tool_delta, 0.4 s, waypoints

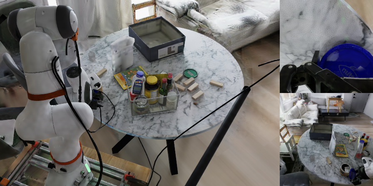R -275 1044 966, 4 93 36, -99 -1 15, 85. Camera 1058, -1 71 70, 100 1 0

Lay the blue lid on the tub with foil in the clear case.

R502500501500502499500
